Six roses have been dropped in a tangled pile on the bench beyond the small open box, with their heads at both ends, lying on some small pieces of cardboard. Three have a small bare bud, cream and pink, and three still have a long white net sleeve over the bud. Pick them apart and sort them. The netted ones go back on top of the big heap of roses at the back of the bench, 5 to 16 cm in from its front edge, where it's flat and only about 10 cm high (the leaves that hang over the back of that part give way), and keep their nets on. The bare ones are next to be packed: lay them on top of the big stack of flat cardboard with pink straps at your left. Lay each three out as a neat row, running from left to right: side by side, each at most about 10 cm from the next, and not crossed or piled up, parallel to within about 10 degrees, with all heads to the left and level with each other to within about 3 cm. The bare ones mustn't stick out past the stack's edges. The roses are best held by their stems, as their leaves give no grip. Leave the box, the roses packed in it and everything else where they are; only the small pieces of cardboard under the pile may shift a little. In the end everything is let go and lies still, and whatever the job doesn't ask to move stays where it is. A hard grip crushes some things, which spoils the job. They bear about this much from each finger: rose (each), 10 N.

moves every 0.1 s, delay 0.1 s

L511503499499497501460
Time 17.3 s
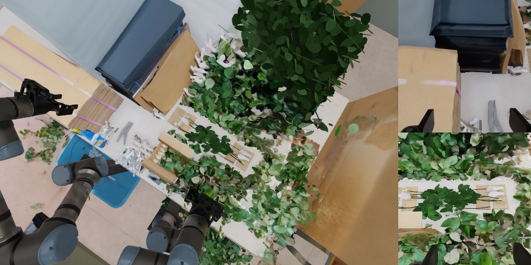C583 R511692212527587541584500446087 L356697310526589538585498447088

L522506497498494502460
L547514495496488503460
L569521492495483504490
L589526490493478505460
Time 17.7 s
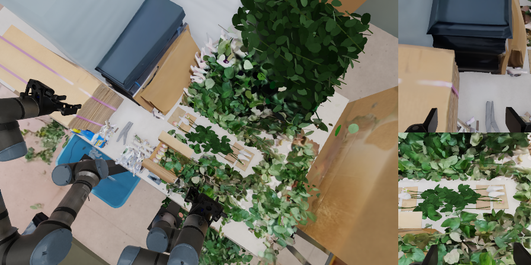C583 R511692212527587541584500446087 L363698309522590537588498453064

L603530488492474506467
L611531486492472506482
L615531486492472506484
L618532485492471505486
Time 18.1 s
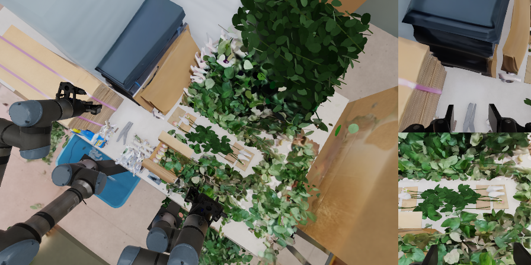C583 R511692212527587541584500446087 L384705307511594533595499470041

L619532484491471505495
L619533484490471504500
L619533483490471504500
L618535483489471503500
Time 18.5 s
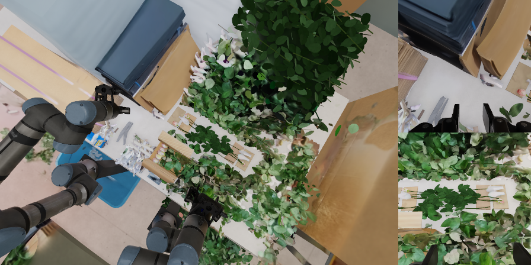C583 R511692212527587541584500446087 L412713304500596527600502493031

L617536483489471503500
L616539484489471502500
L615542484489471501500
L613548484489471500500
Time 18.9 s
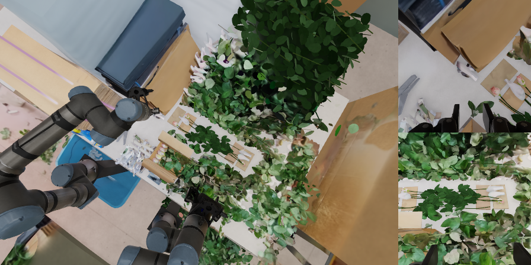C583 R511692212526587541584500446087 L440721300493598517598505517031

L612552484488471500500
L609557484488471499500
L607562484488471498500
L603567484488472497500
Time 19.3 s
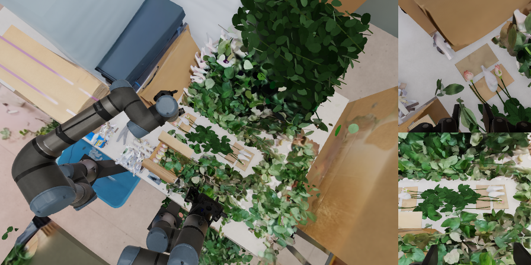C583 R511692212526587541584500446087 L471735296490599503590507543031

L600571484489472497500
L595574484489472496500
L592575485489473496500
L577565487491477496500
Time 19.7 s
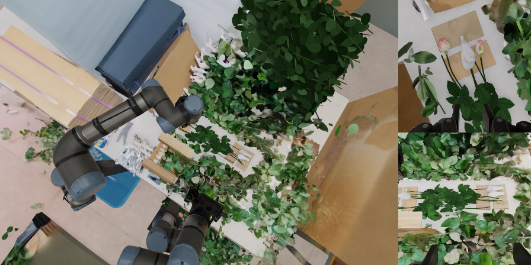C583 R511692212526587541584500446087 L495752293494599492578510562031

L564555490493481496500
L543538493495487497500
L526524495497492498500
L514513497498496499500
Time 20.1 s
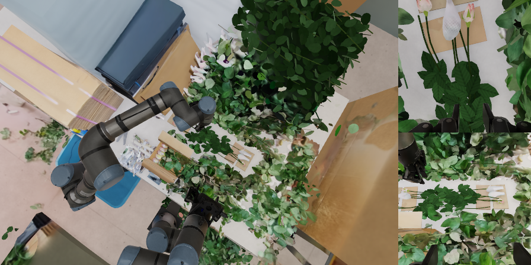C583 R511692212526587541584500446087 L509764291498599486568511572031

L507506498
L504503499
L502502500
hold
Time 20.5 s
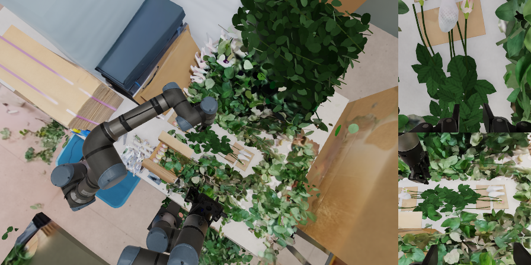C583 R511692212526587541584500446087 L510765290499599485567512573031

hold
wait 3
L499506498
L498513497501500500500
L497528493501499499500
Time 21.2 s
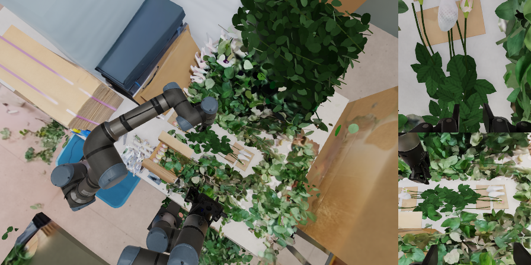C583 R511692212526587541584500446087 L511766290499599485567512573031

L495540491
L496544490
L496546490501499499500
L497543491
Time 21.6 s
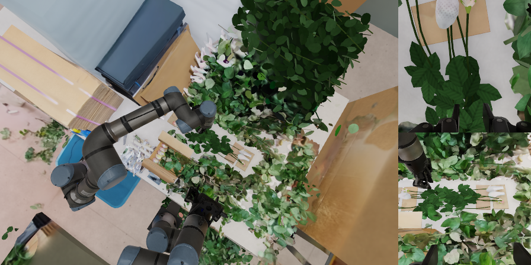C583 R511692212526587541584500446087 L510776288500599485567511574031

L498539493
L499532494
L499528496
L499523496
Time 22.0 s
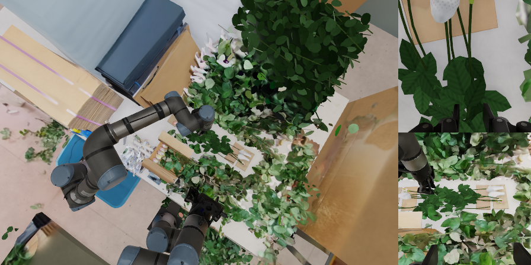C583 R511692212526587541584500446087 L509785286500599486566510574031

L499519497
L499514498
L499510498
L499507499500500500490
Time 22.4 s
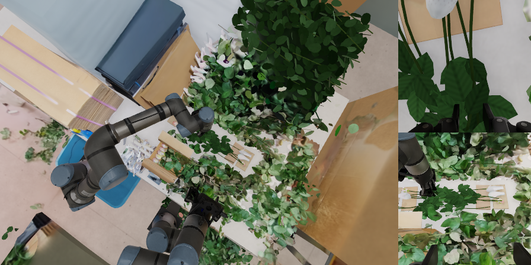C583 R511692212526587541584500446087 L509788286500599486566510574031

L499505499500500500490
L499504499500500500490
L499503500
L499503499500500500494
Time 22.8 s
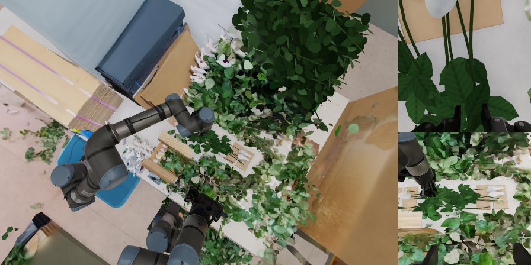C583 R511692212526587541584500446087 L510789286501599486566510574022

L499502500
L499502499
L499502499
L498502499
L498502499
L498496499
L498490499
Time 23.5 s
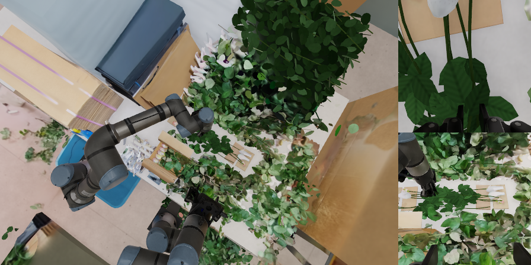C583 R511692212526587541584500446087 L510789286501599486567509574022

L498482499
L499473500
L501456501
L501443501
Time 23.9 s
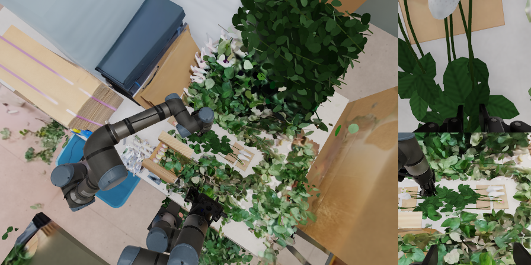C583 R511692212526587541584500446087 L509786285500599486566510574022

L501434501
L500429500
L500437500
L500446500
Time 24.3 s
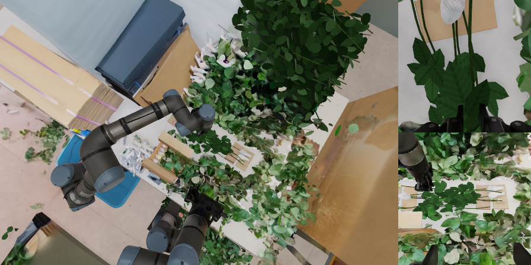C583 R511692212526587541584500446087 L509771286500599486566510574022

L500462500
L500475500
L500485500
L500491500
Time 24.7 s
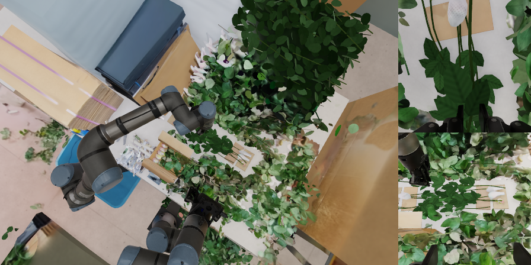C583 R511692212526587541584500446087 L509763286500599486566510574022

L500495500
L500498500
hold
hold
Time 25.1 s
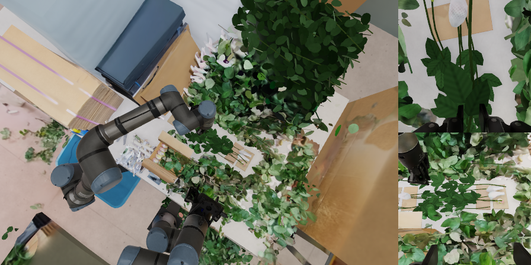C583 R511692212526587541584500446087 L509761286501599486566510574022

L500502500
L500503500
L500503500
L500503500
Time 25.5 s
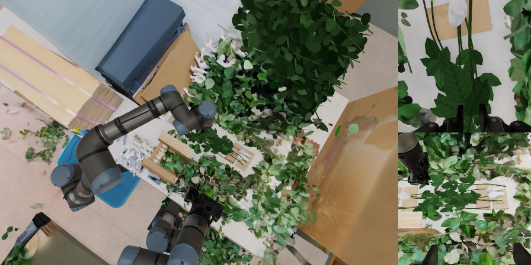C583 R511692212526587541584500446087 L509761286501599486567510574022

L500502500
hold
hold
hold
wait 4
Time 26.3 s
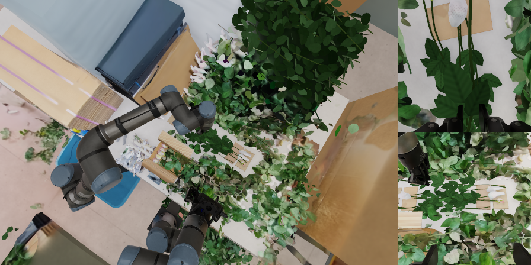C583 R511692212526587541584500446087 L509761286500599486566510574022

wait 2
L499487499
L498475497
L491450495
L485426493
L467412494501499500500
L450406496502498500500
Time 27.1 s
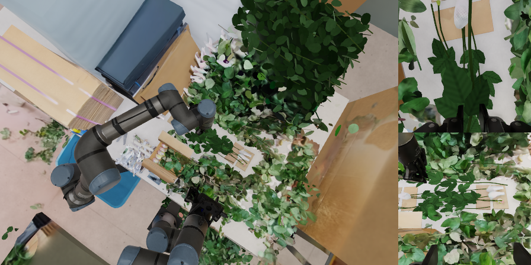C583 R511692212526587541584500446087 L507749284500599486566510574022

L428413501503497500500
L411423505503497500500
L399434507504496501500
L392440509504496501500
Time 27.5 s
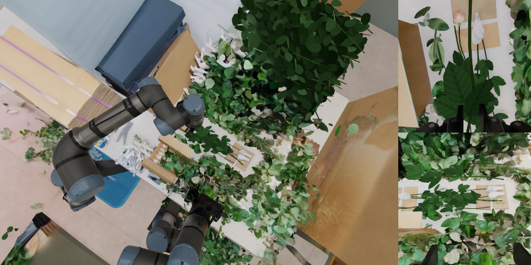C583 R511692212526587541584500446087 L493731284500599488565509575022

L388446511504496501500
L386451513504496501500
L384456516504496501500
L383460518504497501500
